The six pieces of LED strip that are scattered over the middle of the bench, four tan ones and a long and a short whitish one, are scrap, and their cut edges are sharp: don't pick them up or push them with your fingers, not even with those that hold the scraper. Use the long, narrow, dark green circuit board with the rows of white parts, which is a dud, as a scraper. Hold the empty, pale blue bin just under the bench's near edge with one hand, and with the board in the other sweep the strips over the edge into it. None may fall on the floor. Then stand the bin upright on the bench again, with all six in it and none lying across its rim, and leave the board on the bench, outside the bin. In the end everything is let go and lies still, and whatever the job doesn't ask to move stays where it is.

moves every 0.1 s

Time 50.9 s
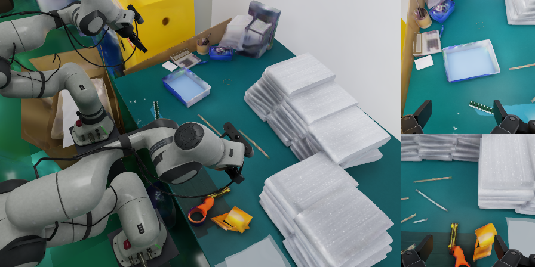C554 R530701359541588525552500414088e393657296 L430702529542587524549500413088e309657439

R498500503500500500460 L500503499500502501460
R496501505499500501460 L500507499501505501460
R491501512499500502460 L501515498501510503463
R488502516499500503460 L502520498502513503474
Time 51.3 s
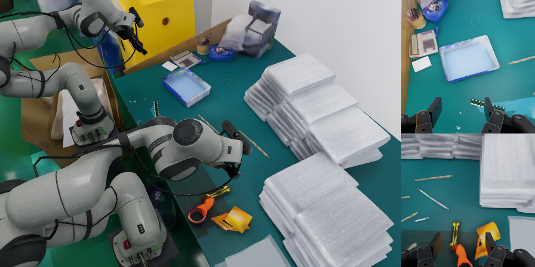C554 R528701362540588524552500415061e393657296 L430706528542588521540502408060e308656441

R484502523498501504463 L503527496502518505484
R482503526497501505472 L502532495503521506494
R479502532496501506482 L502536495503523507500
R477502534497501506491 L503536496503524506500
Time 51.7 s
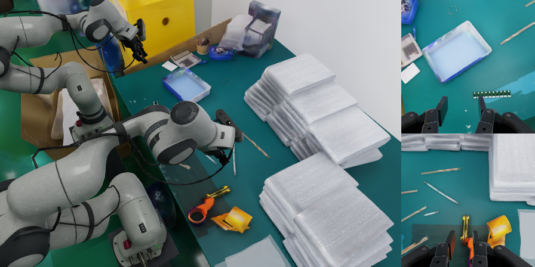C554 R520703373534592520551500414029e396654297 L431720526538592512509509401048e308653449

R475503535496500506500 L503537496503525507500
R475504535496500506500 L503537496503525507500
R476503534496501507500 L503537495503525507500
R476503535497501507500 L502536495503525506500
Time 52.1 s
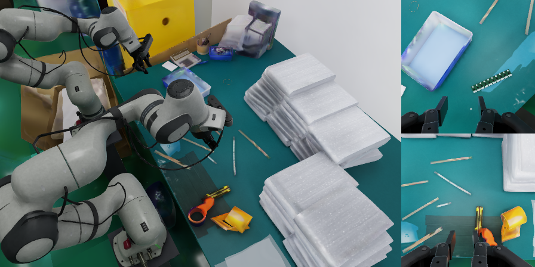C554 R509704387526596515551500414029e401648300 L431735523531595503471512405048e311646460

R476503534497501506500 L502537496503524506500
R475503534496501506500 L502537496504524507500
R475503535496501506500 L503537496504524507500
R476503536496501507500 L503536495503525507500
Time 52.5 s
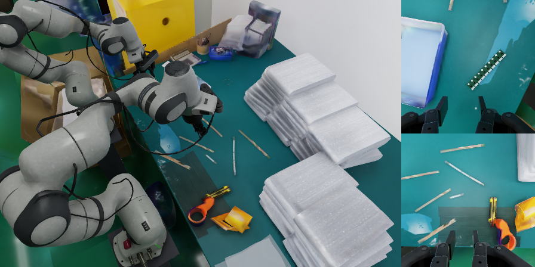C554 R499706401517598510550500413029e407642305 L432750521521598499438512423048e321639471

R476503535497501506500 L502537496503525507500
R476503534496500506500 L503537496503524507500
R477502531497500506500 L504537496504524507500
R480503529497501506500 L503537496503524507500
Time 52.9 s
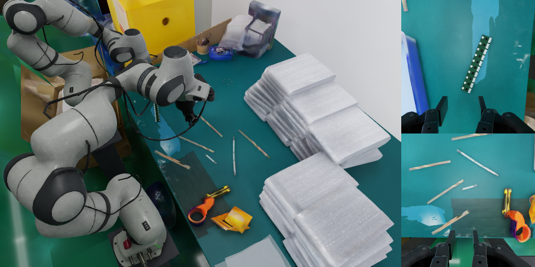C554 R490707413510599506550500413029e414637311 L432764519511599497416508447048e335633480

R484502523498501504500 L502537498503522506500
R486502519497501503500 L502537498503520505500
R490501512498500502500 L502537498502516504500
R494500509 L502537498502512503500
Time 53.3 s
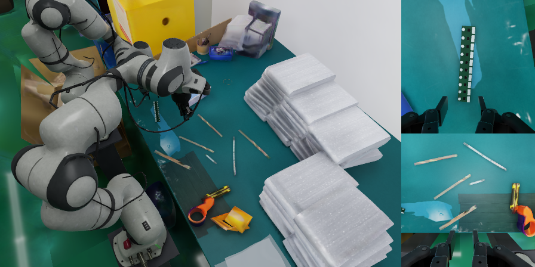C554 R485708421506600503549499413029e419634317 L432779517502600500403502474048e357629485

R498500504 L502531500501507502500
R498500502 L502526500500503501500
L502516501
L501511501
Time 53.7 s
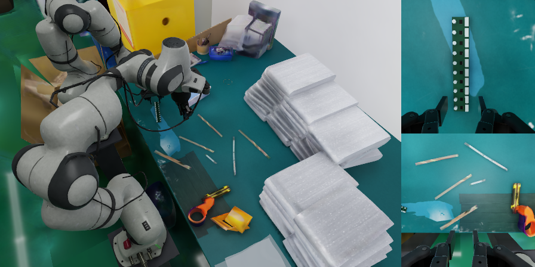C554 R484708422505600503549500413029e419634317 L433790517500600500402500481048e376630485

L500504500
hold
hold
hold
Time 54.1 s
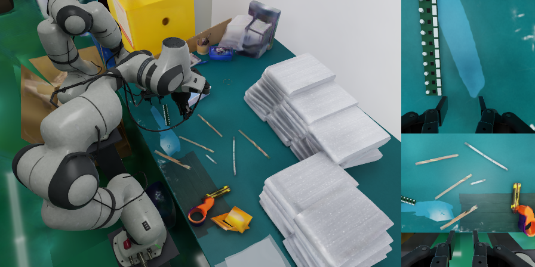C554 R484708422505600502549500413029e419634317 L433791517500600500402500481048e377631484

hold
hold
L505501498
L509502496
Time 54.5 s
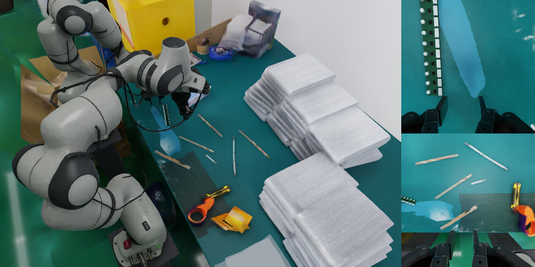C554 R484708422505600502549500413029e419634317 L433791517500600500402500480048e377631484

L518503492
L523505491
L526505490
L525505490
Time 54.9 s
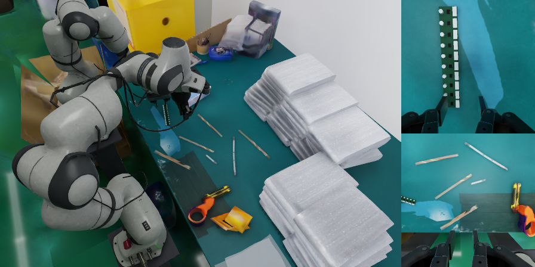C554 R484708422505600502549500413029e419634317 L442792514500600500402500481048e385632480

L519503492
L514503494500499500500
L505502497
L502501498
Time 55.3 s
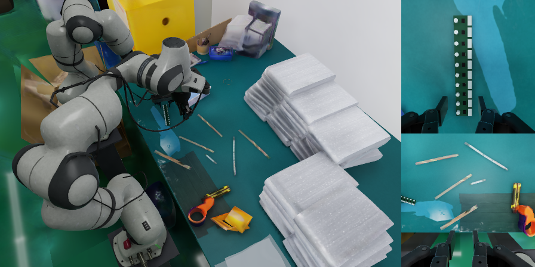C554 R484708422505600502549500413029e419634317 L448793511500600500402500480048e390634478

hold
hold
L500504500
L499507500
L499509500
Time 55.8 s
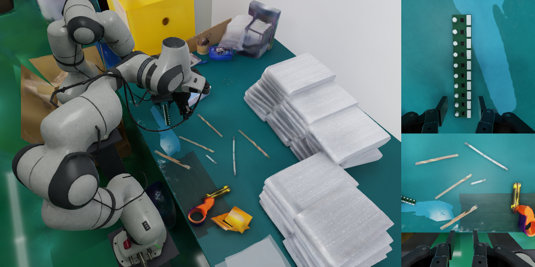C554 R484708422505600502549500413029e419634317 L447794511500600500402500480048e391634478

L500509500
L501507499
L501506500
L501504500
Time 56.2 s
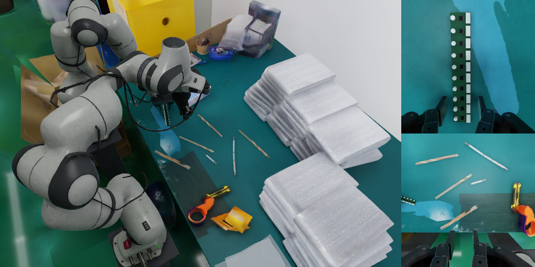C554 R484708422505600502549500413029e419634317 L447796511500600500402500480048e394636477

L501504500
L500504500
L501504500
L501504500
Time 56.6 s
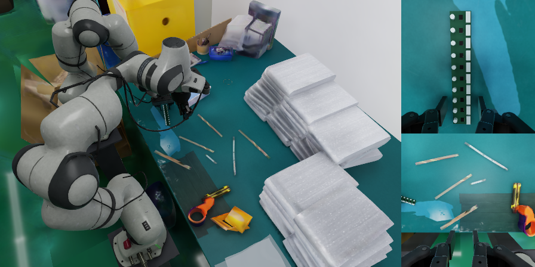C554 R484708422505600502549500413029e419634317 L447797511500600500402500480048e395636477

L501504500
L500504500
L500504500
L500504500
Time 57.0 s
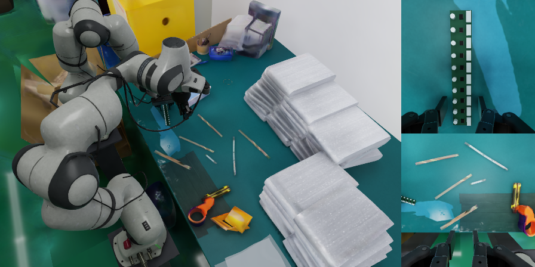C554 R484708422505600502549500413029e419634317 L447798511501600500402501480049e396636478

L500500500
hold
hold
hold
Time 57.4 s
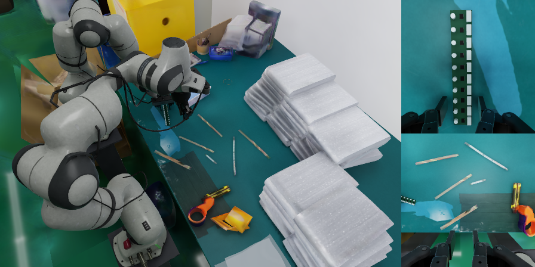C554 R484708422505600502549500413029e419634317 L447798511500600500402501480049e396636478

hold
L500500500500500500460
L500500500500500500460
L500500500500500500460
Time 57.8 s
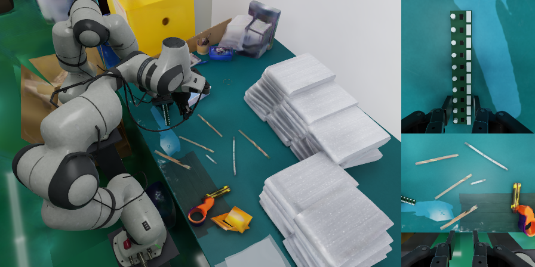C554 R484708422505600502549500413029e419634317 L447798511501600500402501480036e396636478

L500500500500500500465
L500500500
L500500500
hold
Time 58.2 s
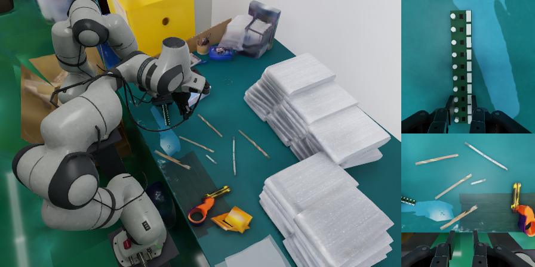C554 R484708422505600502549500413029e419634317 L447797511500600500402500480028e395636478

L500499500500500500514
hold
hold
L500499500500500500493
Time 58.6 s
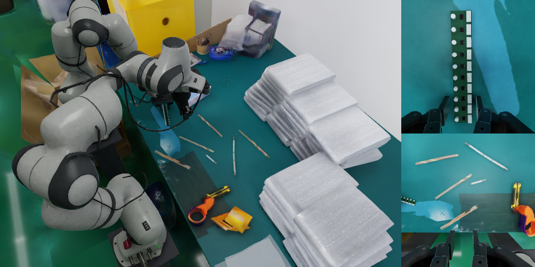C554 R484708422505600502549500413029e419634317 L447797511500600500402500480041e395636478

L500499500500500500486
L500500499500500500488
hold
hold
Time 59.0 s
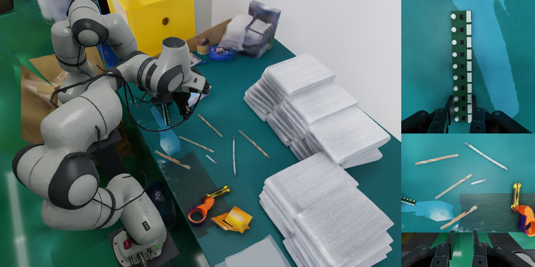C554 R484708422505600502549500413029e419634317 L447797511500600500402500480028e394636478

hold
L501496500500500500472
L501491500500499500472
L505484499498496501473
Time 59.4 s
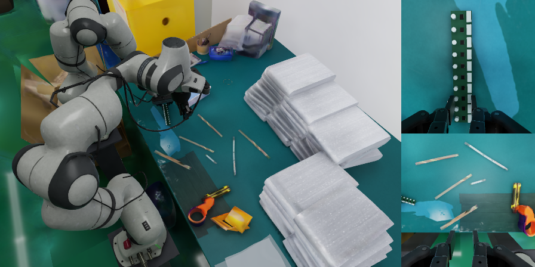C554 R484708422505600502549500413029e419634317 L448795511500600500402500478027e392635478

L507480498496494503490
L514476496494491505490
L519474495493488506490
R502502505502501501500 L524474494491484508490
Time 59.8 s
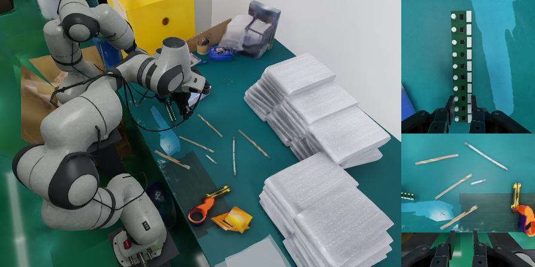C554 R484708422505600503549500413029e420633318 L454785509495599491407491463027e387633479

R504505510503502501500 L527476494490481509490
R510511521507504502500 L530478493489481509490
R514515528509506503500 L531480492488480509490
R520520539513508504500 L531479491488480509490
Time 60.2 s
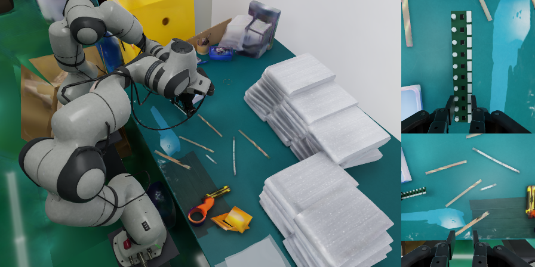C554 R487711430502599511544509410029e423632320 L464777506488596475422475443027e392635479

R523523546515509505500 L532478493488480509490
R524526552517509506500 L531478492488480509490
R524526552517510506500 L531479492488480509490
R525525553517510505500 L531478492488480509490
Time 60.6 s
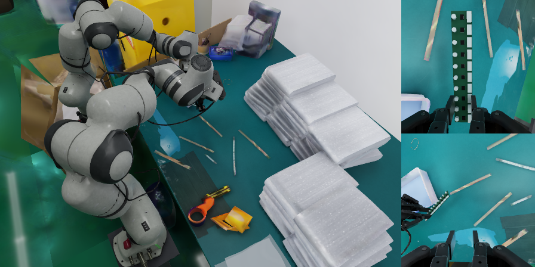C554 R497721450497594533529533410029e436629330 L476768502487589455446456429027e401639479

R523525553517510505500 L532478492488480509490
R523525554517510506500 L532478493488480509490
R524525553517509505500 L532478493488481509490
R521523549515508504500 L530478493489482508490
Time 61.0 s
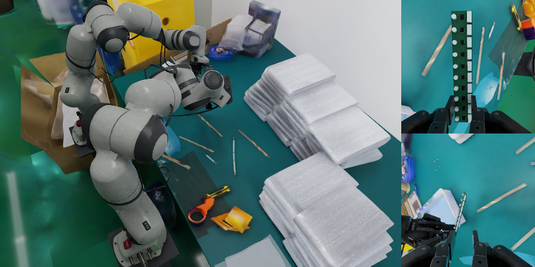C554 R509733474497582557510557418029e456631346 L491758498492577436478436426027e410645483

R517523544513507504500 L529480493490482508490
R511521537509505503500 L523483495491485506490
R509522533506503501500 L520486495492488505490
R503522526503501500500 L513491498495492503490
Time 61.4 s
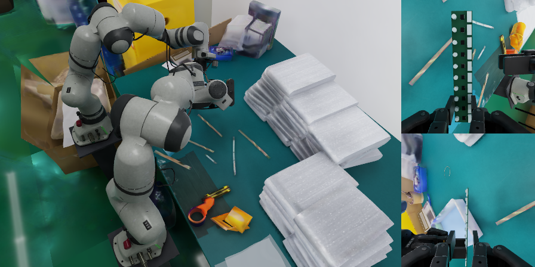C554 R513742488497575566502566425029e469638358 L500752496500568427499427432027e413648485

R500521522 L509494499497495502490
R500516516 L504497500499497501490
R501513514 L502498501
R500509509
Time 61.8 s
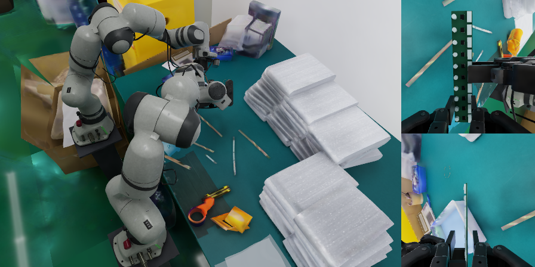C554 R513748494497574567502567426029e474642364 L501751495502567426503426433027e413649486

R500507506
R500503502
hold
hold
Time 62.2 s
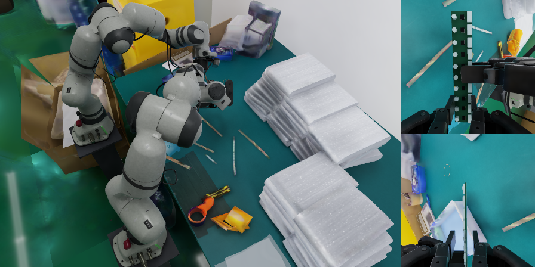C554 R513750496497574567502567426029e475644366 L501751496502567426503426433027e413649486

hold
R500501500499500499470
R500501500499500499470
R500500500500501500474
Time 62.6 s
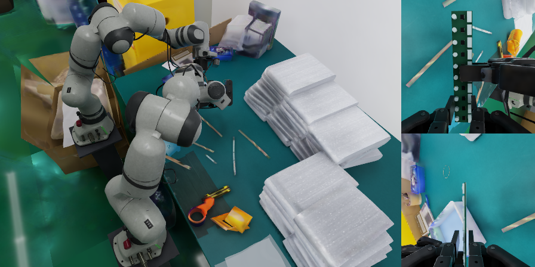C554 R513750496498575566503567425016e475644366 L501751496502567426503426433027e413649486

R500499499500500500484
R500499499500500500493
R500499500500500500493
R499500500500500500493
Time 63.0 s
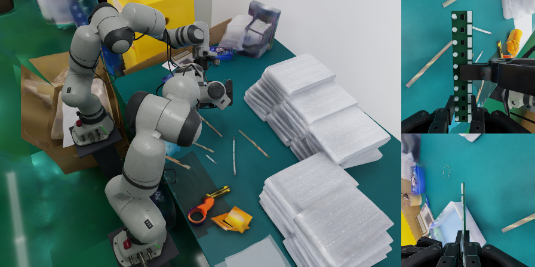C554 R513750496498575567502567425006e475644366 L501750496502567426503426433027e413649486

R500500500
R500500500 L499501500500500500517
L499500500500500500517
L499497504500500500517
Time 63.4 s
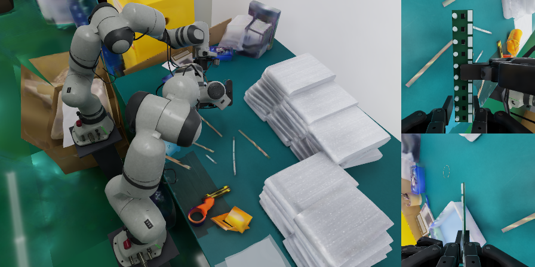C554 R513750496498575567502567425006e475644366 L501751496502567426503426433038e413649486

L500493508500500500510
L496488519501500501500
L492487526502499503500
R501501498499501501493 L485490537506496505500
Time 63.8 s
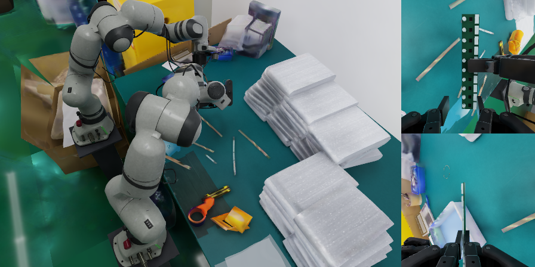C554 R513750496498575567502567425006e475643366 L499747504502569428506428431044e412648488

R502501496497503501493 L479493542508494507500
R505502491493505502493 L472501546511492509500
R506502488491507503493 L467507547512490511500
R510504483487510504493 L465514548514490512500
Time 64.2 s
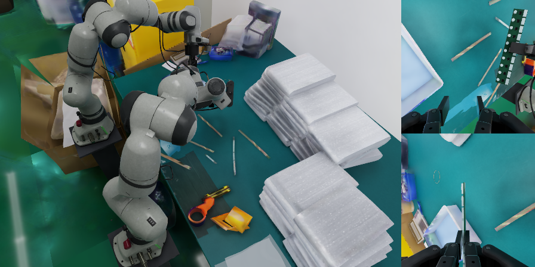C554 R515751492500581559493559420006e471642366 L487748524500580440524442423044e408645490

R514506479485513505493 L464514547514490512500
R515506476482515505493 L464514548515489512500
R515505476482515505493 L463514547515489512500
R516505476481515506493 L463513548515490512500
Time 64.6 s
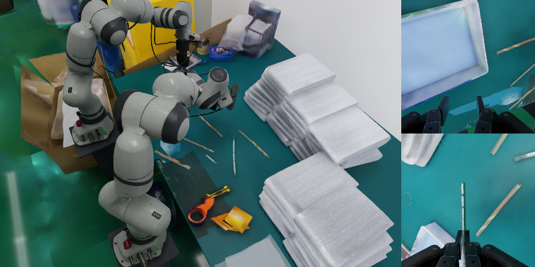C554 R521754482503593537470536412006e467641367 L472754544493590457545465418044e405644491

R517505477482515506493 L464513548514490512500
R517505478482515506493 L465513548514490512500
R516506478482515506493 L466514546514490511500
R515505479483514505493 L473511538512491509500
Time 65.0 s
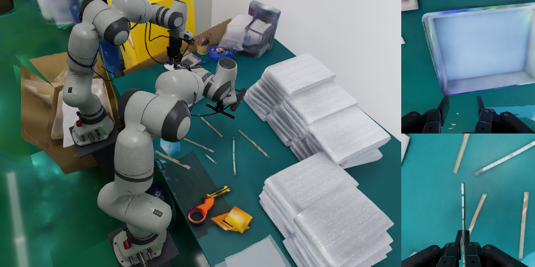C554 R527757471499599512449510415006e468644370 L458759564483595474561489422044e406645492

R515504481484514505493 L477509531509493508500
R511503485487511504493 L485505521506496506500
R509502489489508503493 L490504516505497504500
R506501493493506502493 L497500507503498502500
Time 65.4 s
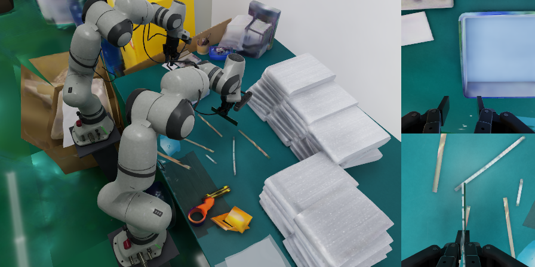C554 R532758465494600495436492424006e471648375 L452761572478596480566500425044e408647493

R504500496495504502493 L498499503
R503499499 L500500500
hold
hold
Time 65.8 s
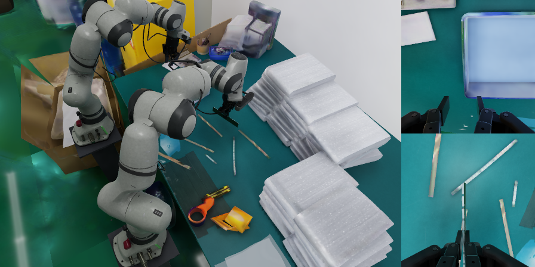C554 R533758464493599492434489426006e472650376 L451762572478596481567500425044e408647493

hold
hold
hold
hold
